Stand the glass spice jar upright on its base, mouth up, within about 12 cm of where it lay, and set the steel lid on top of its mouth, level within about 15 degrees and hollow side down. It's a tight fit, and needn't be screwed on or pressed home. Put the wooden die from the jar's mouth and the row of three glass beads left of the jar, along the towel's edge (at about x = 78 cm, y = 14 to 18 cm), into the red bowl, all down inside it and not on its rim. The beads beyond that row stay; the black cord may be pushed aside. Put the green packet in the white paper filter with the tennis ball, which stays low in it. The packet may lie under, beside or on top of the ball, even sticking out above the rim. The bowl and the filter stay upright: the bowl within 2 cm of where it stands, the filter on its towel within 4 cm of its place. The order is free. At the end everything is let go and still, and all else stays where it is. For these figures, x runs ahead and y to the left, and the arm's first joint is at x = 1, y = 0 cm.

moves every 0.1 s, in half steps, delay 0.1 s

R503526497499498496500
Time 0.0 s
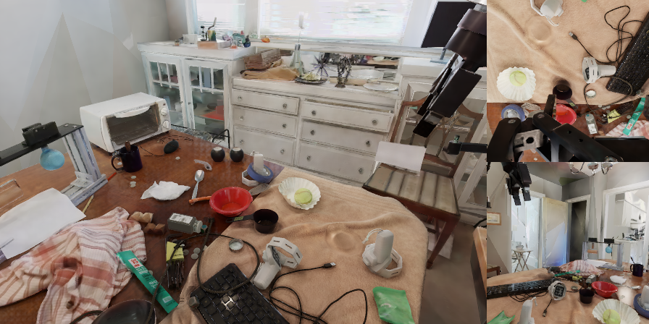C531 R576547349479597515445501416089e696478284

R506550493496496491500
R508596486495490482500
R509630482492486477500
R510658480491482472500
R510672480490482470500
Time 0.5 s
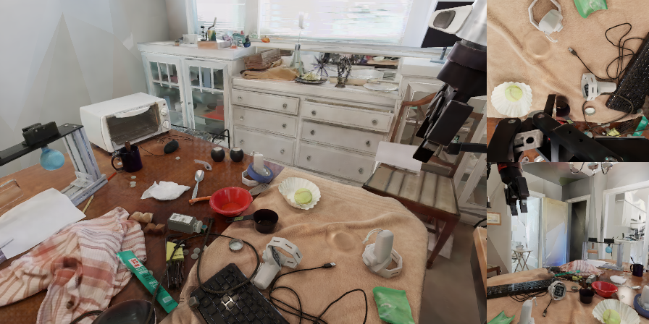C531 R578560347487598511448503415089e693475287

R510676480489480468500
R510676480487480467500
R509672482487480467500
R507668481486480469500
R505662483486480469500
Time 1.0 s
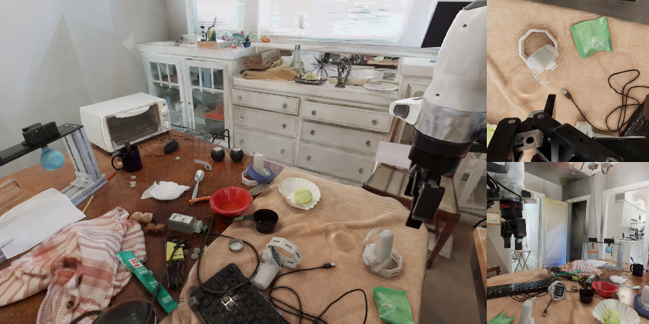C531 R582591342504600503457505410089e673465298

R505658483486480471500
R503654484485480473500
R498652487485482473500
R497650489483484474500
R497650489483486474500
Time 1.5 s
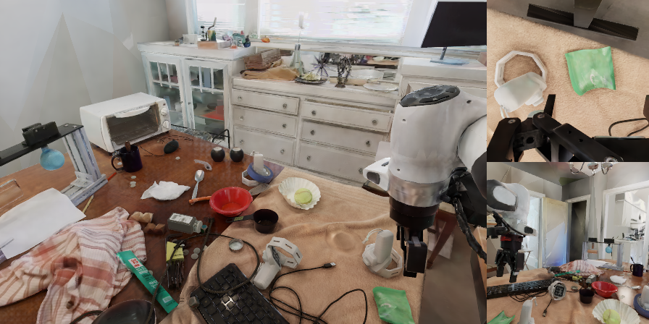C531 R586618337521598497468503405089e643463314

R494630492485488479500
R493612496488490484500
R489574503493496490500
R489542509495498494500
R490518514
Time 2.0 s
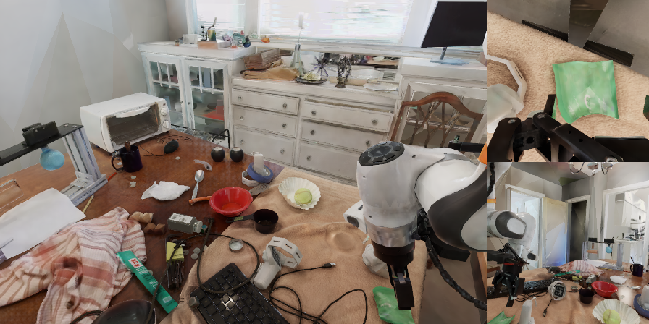C531 R587638334532594490475498403089e619472328

R491506516
R494500515
R496500513
R497500512
R500500508
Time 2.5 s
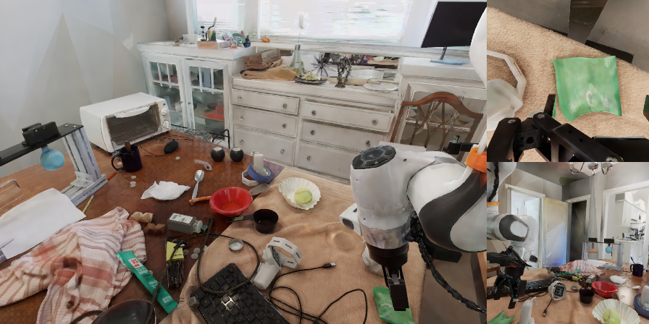C531 R586639335533594490475498403089e616474330

hold
hold
hold
hold
R501526496501492498500
R504552495501482498500
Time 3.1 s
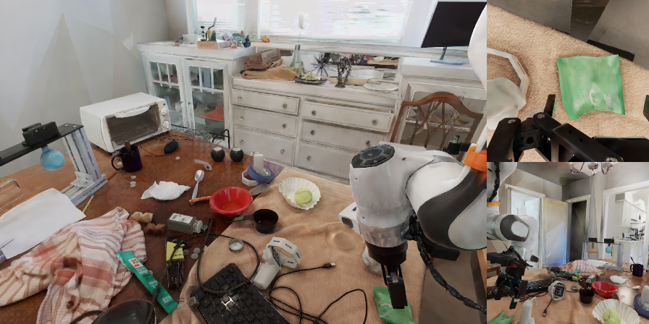C531 R586639336533594490475498403089e615474330

R505578491500476500500
R506596485500476500500
R509588484502484501500
R510572486502492501500
R503550490
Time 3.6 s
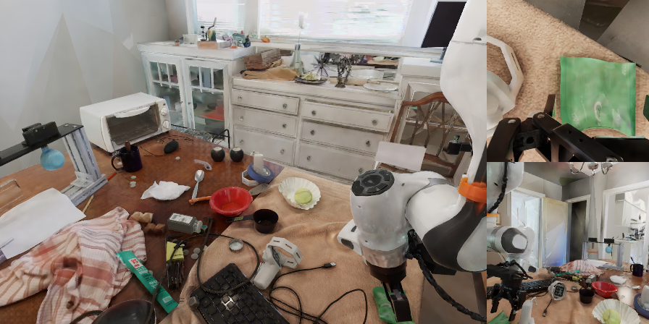C531 R588651335535594494490498401089e606481333

R497530495
R492520498
R490514497503504503500
R490508497503504503500
R493504496503504503500
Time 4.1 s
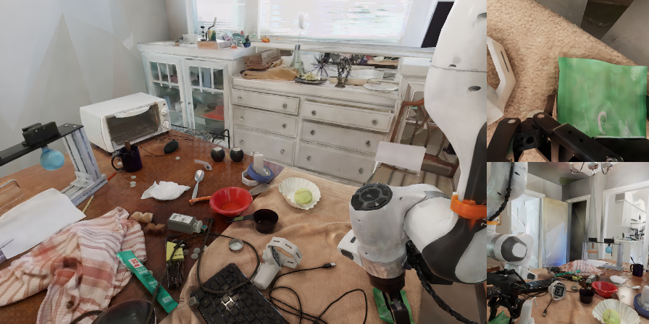C531 R589657335535593495491497400089e601487335

R493504496503504503495
R493502496503504503495
R493502494503504503490
R495504490502502501494
R495502490502502501489
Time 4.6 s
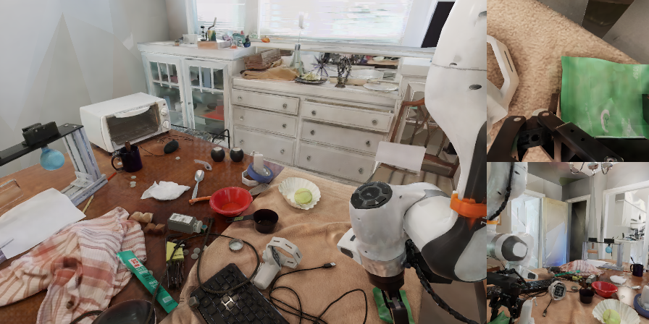C531 R589656336535594495490498400080e601486334

R496504484501502502494
R497504482501502502490
R498506479499500502494
R497506476499500502490
R498506472500500500494
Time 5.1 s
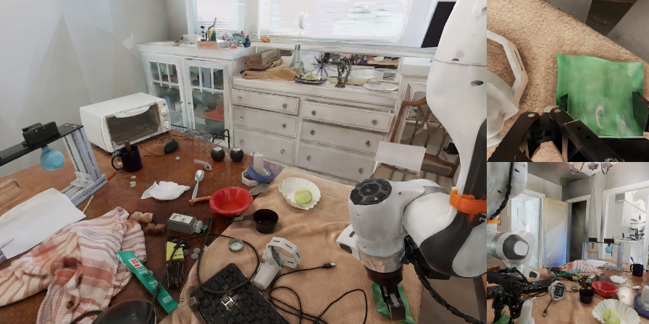C531 R589655337534594496490499401065e602485334

R498506472500500500490
R499508468498500499494
R500508471498502499460
R503510470498502499460
R502510471498502499460
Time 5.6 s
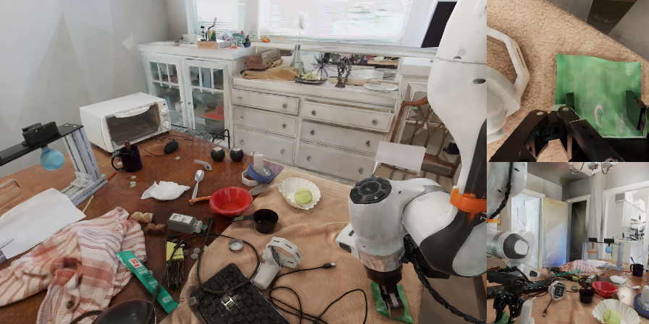C531 R588655338534594496490500400055e603485334

R502510471498502499460
R502510471
R502510471
R502510471
R502510471
R502510471
R502510471
R502510471
R502510471
R502510471
R502510471
R502510471
R502510471
R502510471
R502484471
R502460471
R501420475500504500490
R503380482500508500490
R495352517510532501490
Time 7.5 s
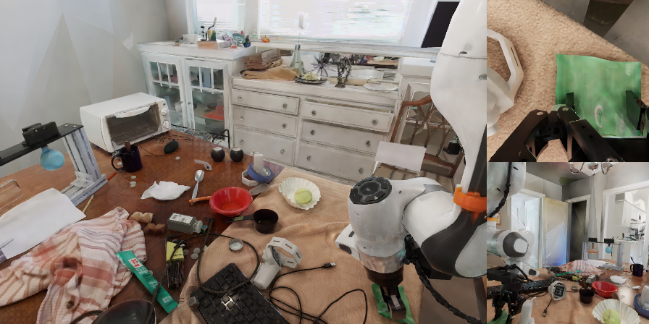C531 R587652336535594496490499400055e605482333

R489338545518554501490
R486344569525576501490
R482358576529590500490
R479382581531596501490
R474402584532600499490
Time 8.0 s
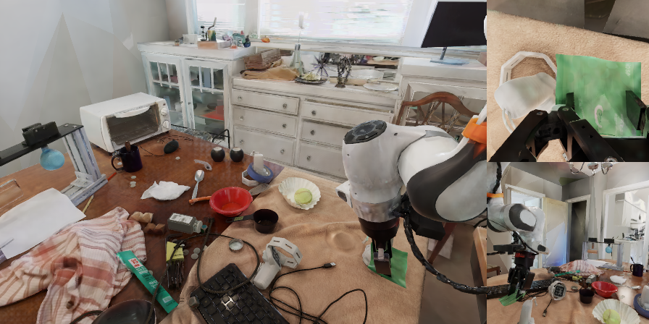C531 R583628348534594495456511411055e623470327

R470424583532602499490
R466440582530602498490
R464454581528602498490
R462464581528602498490
R460476582526604497490
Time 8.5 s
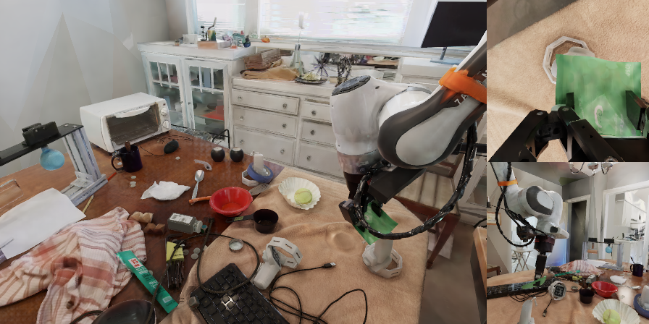C531 R578615367530595496414526456055e629467327

R458486581526604495490
R455496583524604495490
R453500584524604495490
R451506584524604495490
R448508585524604495490
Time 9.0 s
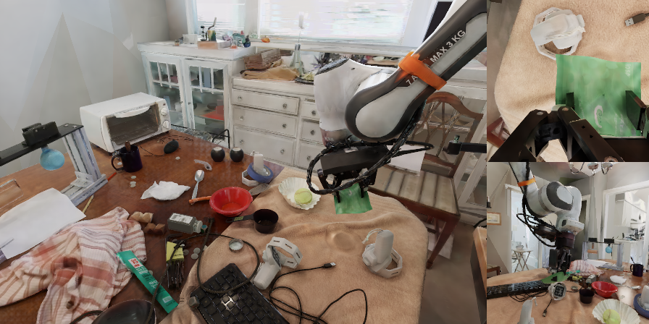C531 R572612385529596496406529520055e625471332

R448512585522604496490
R446514584522604496490
R446520584522604496490
R444524586523604494490
R442532585523602494490
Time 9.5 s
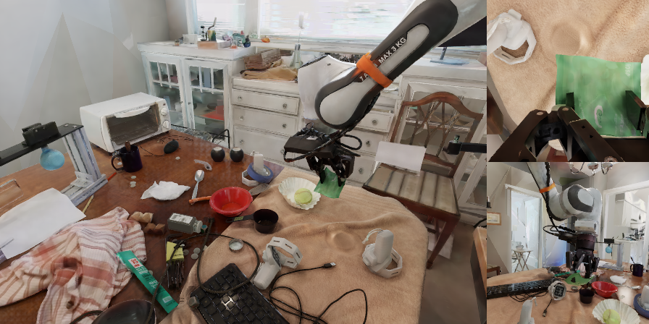C531 R567613402527596495434523572055e617477339

R440538585523602494490
R438550584521602493490
R438558586520604495490
R438568586520600495490
R438576584520596495490
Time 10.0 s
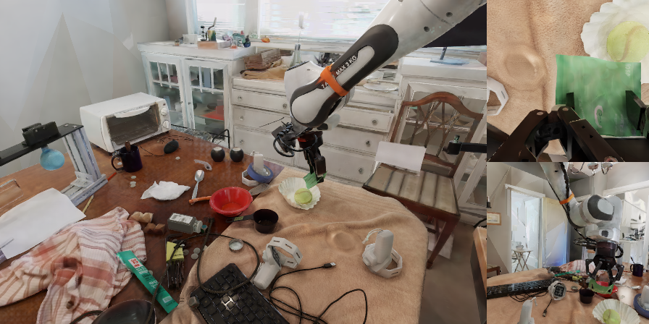C531 R560621422525596493497508600055e605491348

R444584563514576496490
R450590542509556496490
R459586519504534499490
R465576506502520501490
R469548499499512504490
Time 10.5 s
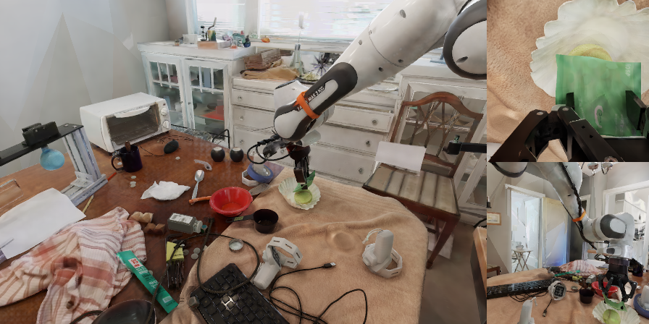C531 R556636433526596492533498594055e596507355

R472526496498510506490
R480520490497508503490e487520496
R485518487497508503490e487516494
R485516485497508503526
R486516483497506503526
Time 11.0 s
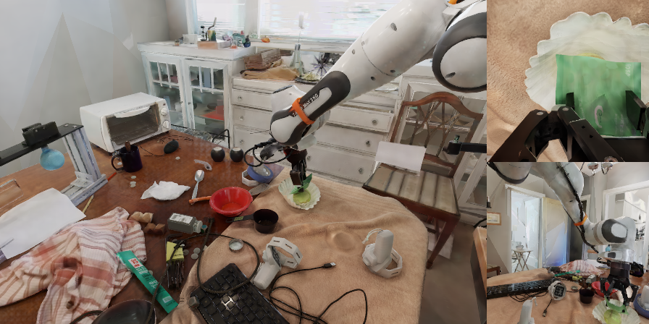C531 R554639434525596493536498593055e595511356

R488514484498504501526
R489510487498502501518
R487498494499502502510
R488490499
R493486502
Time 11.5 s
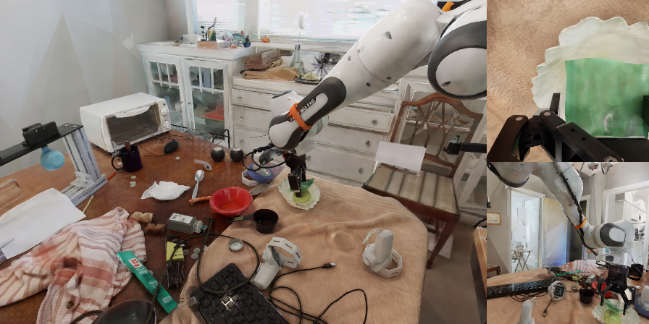C531 R553643432525596491538499593081e593513355

R498490501
R502492499
R503494497
R504496495
R502496494
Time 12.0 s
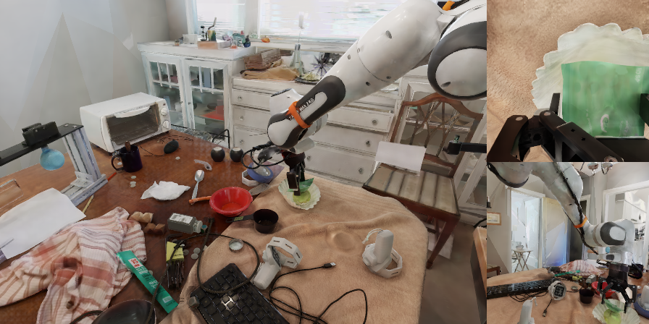C531 R552642433524597491538499592081e593513355

R501496496
R501496496
R501496496
hold
hold
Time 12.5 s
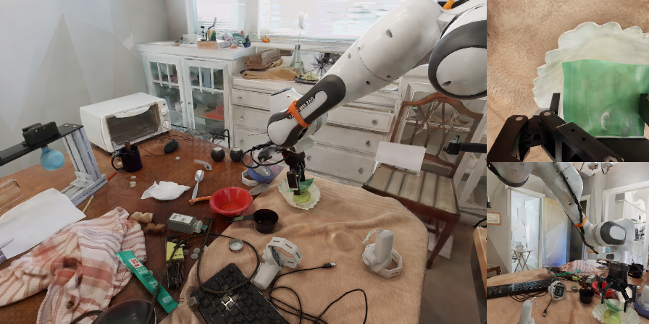C531 R552641433524597491538499592081e593513355

R503502497
R503502497
hold
hold
hold
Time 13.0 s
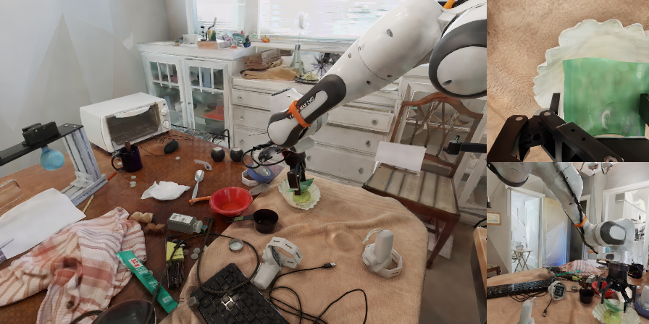C531 R553641432525596491538499592081e593513355

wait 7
R499476504
R499450504
R471432494504498509500
R445420482504496516500
R402446465509496528500
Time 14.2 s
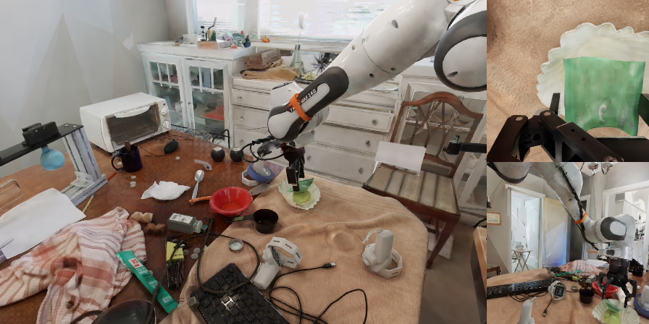C531 R550635433521597491539500592081e594510354

R368476451512494537500e489470457
R350506444512494543500e479490458
R346522443514494544500
R344528449516492544494
R344528455516492544494
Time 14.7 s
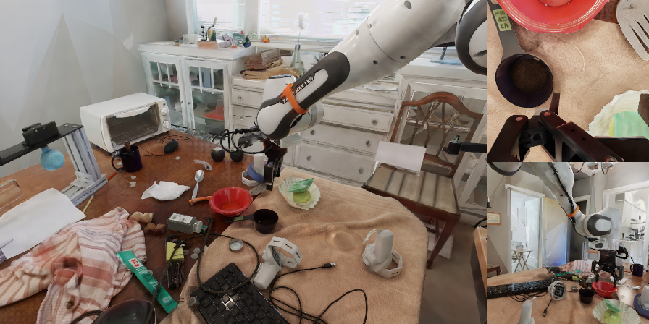C531 R523630424496600499537502593080e593505348

R345530461518492545492
R344532465518492545500
R341536466518492545495
R337538467520492545500
R331540472520492547500
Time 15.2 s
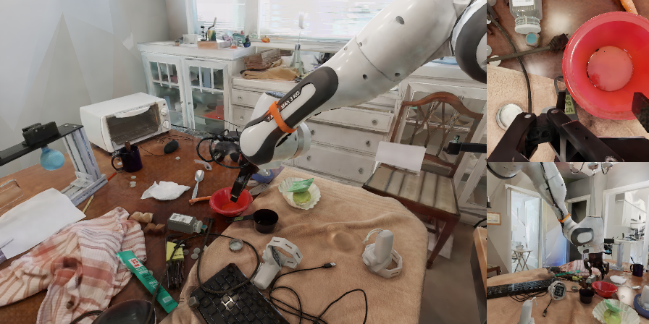C531 R493632413466594509534503594070e589509345

R328542477520492547500
R332544483520494545500
R337546486520494545500
R366546495516496538500
R393544502514498531500
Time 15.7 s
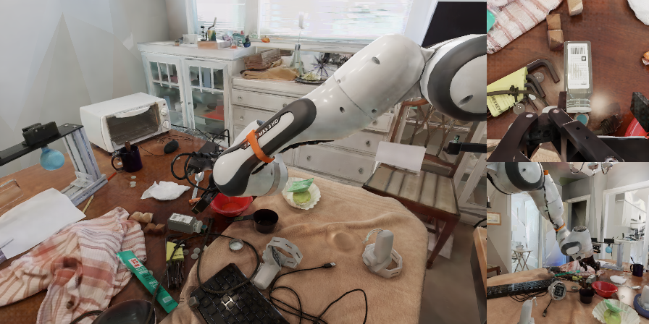C531 R464634403440579516529502596069e584525347

R433538516511500520500
R460532522509500511500
R480526519507498504500
R487522515506498502500
R491522508506496502500
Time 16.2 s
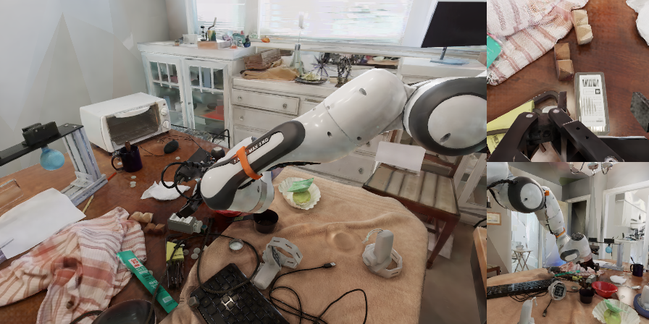C531 R454636404433571519530502595069e582539347

R494526505504496499500
R495524503
R496516501
R494504500
R494496500
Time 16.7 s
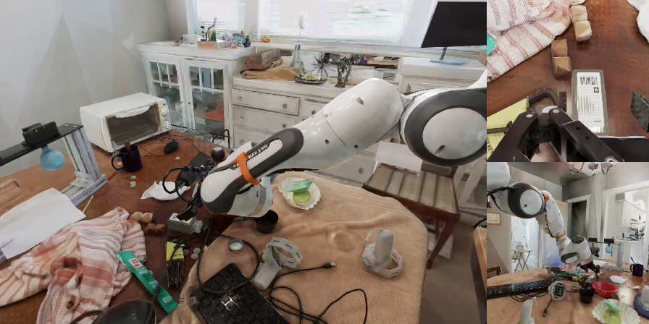C531 R454640405432571520529500596069e582542347

R496494499
R500496500
hold
R504500499
R504500499
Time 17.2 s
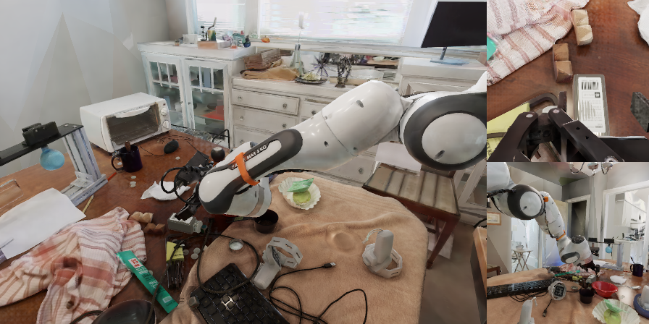C531 R452639405432571520528500596069e581544346

R504500499
R503498497
R503498497
R503498497
R502498499
R502498499
R502498499
R504498499
R504500499
R504500499
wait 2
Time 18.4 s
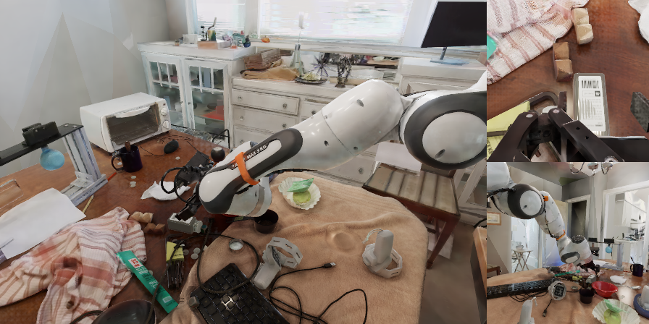C531 R453639405432571520528500596069e581543346

hold
hold
hold
hold
hold
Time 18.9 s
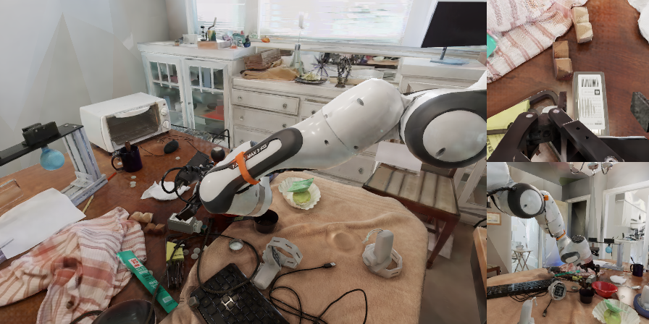C531 R453639405433571520528500596069e581543346

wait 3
R496522499
R494544500
R496564499
R496576499
R498572499
R497562497505500506500
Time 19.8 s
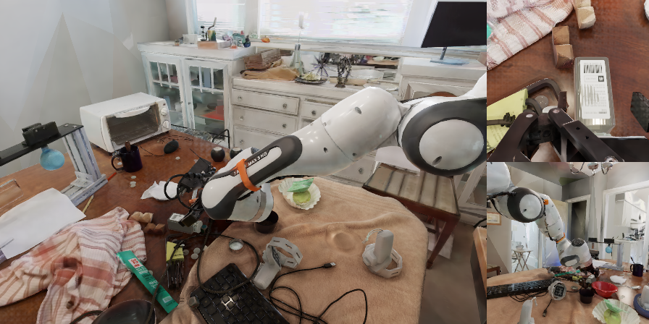C531 R455647404434573519529502596069e581546346

R490538499507500506500
R486518506507500506500
R485506510508498507500
R484500512508498507500
R485502508508498507500
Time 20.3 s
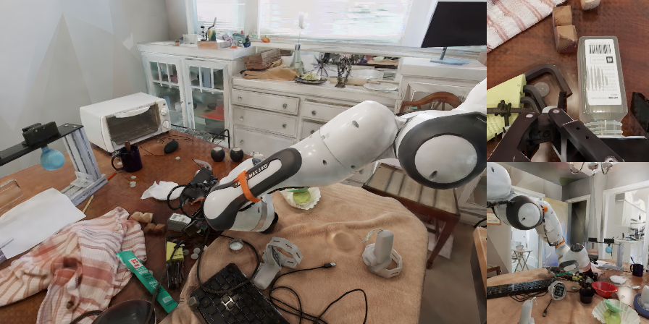C531 R456653403434573518529502596069e582552346

R487504509507498506500
R489504509507498506500
R492500512505500504500
R492494512
R493490508
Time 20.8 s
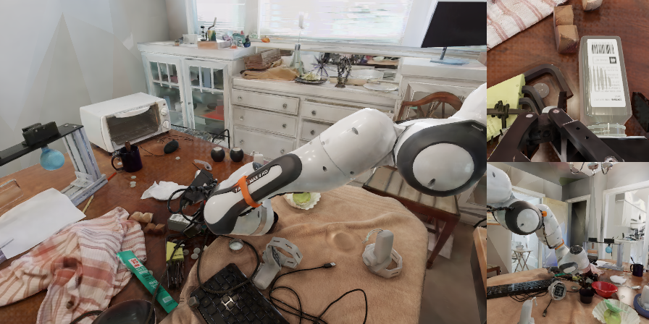C531 R455654403433572520529501596069e582555345

R495490503
R499494498
R501498496
R502502494
R502502494
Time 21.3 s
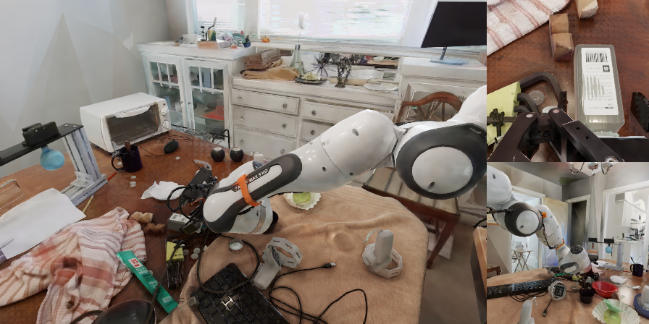C531 R454653404432570520529500596069e582556345

R504502495
R505502497
R504502499
R504502499
R504500499
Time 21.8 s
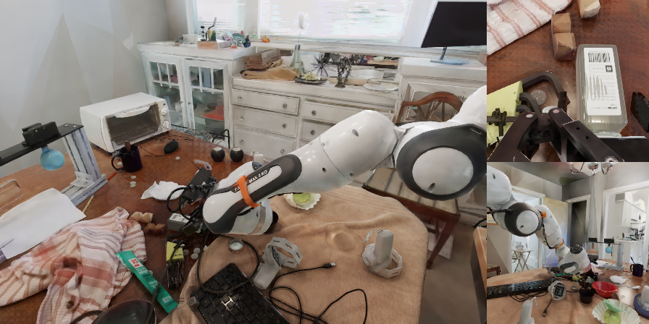C531 R454653404432571521528499596069e582556345

R503500497
hold
hold
R501496498
R501496498
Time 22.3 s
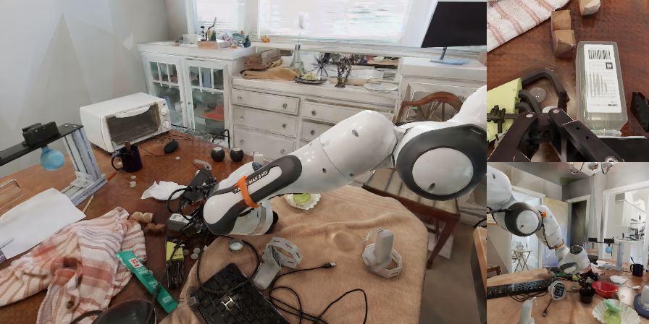C531 R454653404433571520528499596069e582556345

hold
hold
hold
hold
hold
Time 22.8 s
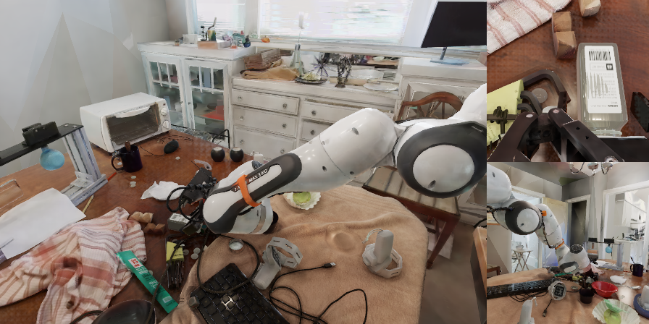C531 R454653403433571520529500596069e582555345

hold
R499500502501500502460
R499500502501500502460
R499500502501500502460
R499500502501500502460
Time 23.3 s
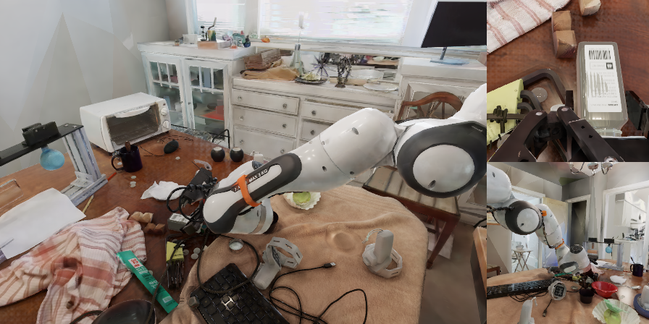C531 R454653403433571520529500596052e582555345

R499500502501500502460
R499500502502500501460
R499500502502498501460
R498500501502498501460
hold
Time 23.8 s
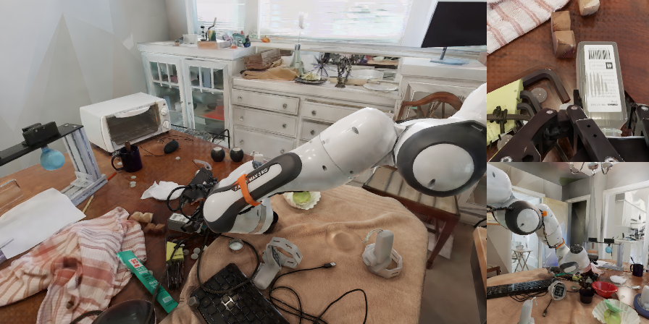C531 R454653403433571520529501596042e582555345

hold
hold
hold
R498472501
R495444503
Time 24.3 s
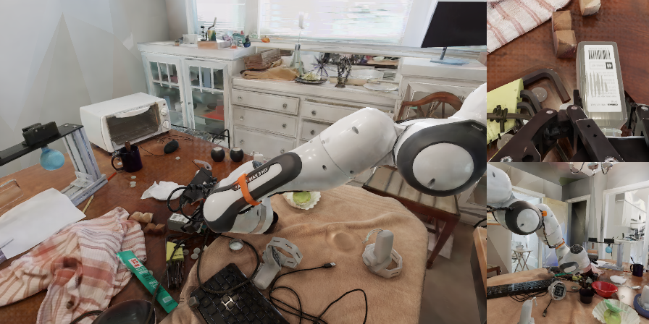C531 R454653403433571520528500596042e582554345

R493416504511490497490
R493394502519480493490
R499412504537462486490
R509442505552448480490
R517474507562440474490
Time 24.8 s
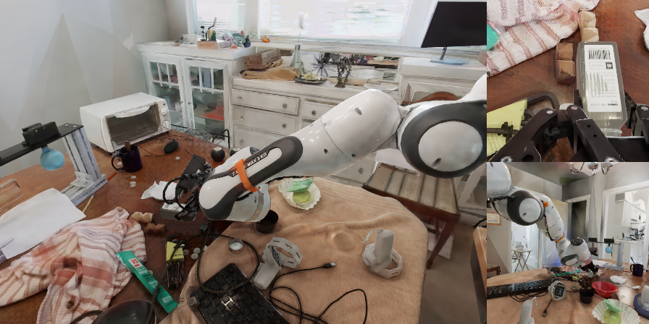C531 R450639404430569521517488598042e582547346

R520496510567436471490
R518500511569434472490
R513498512570434473490
R511494513570434473490
R508492515572434473490
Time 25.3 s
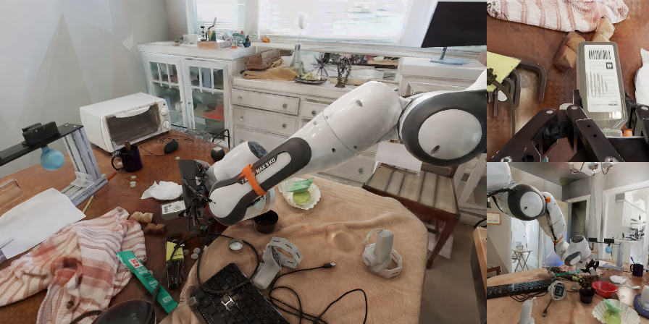C531 R451638406432570521473449582042e583544349

R506492514570432473490
R506494514570432473490
R506496516570432473490
R508498517571432471490
R505498518571432471490
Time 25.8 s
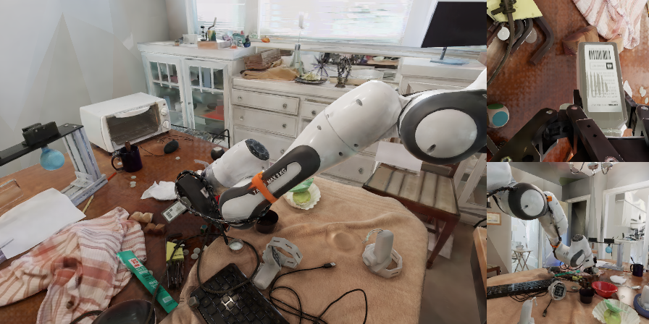C531 R451636407432570523438429533042e584544351

R503498518571434471490
R503498520571434471490
R500500521571434471490
R500500523572432469490
R497502524572434469490
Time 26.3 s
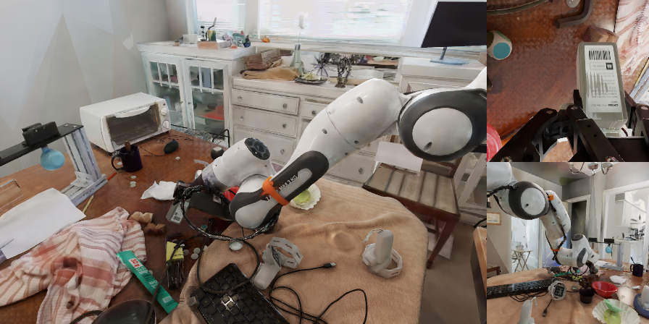C531 R451635408433570524426439471042e585544353

R497502524572434469490
R496504522571434471490
R494506519569434470490
R496508520565438471490
R502516515553450476490
